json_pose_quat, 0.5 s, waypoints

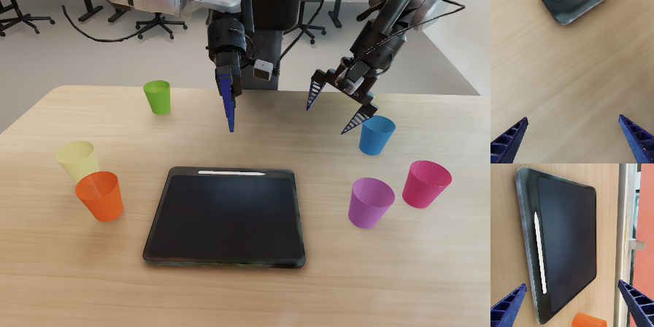R 427 -61 127, 78 18 -60, 61 0 79, 103. L 353 167 94, 14 -42 -90, -53 -80 29, 102. Camera 979 -6 497, -74 -3 -67, -5 100 1
{"right": {"position": [0.427, -0.061, 0.127], "rotation": [0.254, 0.605, 0.660, 0.366], "gripper": 0.103}, "left": {"position": [0.353, 0.167, 0.094], "rotation": [0.191, 0.940, -0.256, 0.124], "gripper": 0.102}}

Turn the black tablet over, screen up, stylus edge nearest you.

{"done": true}
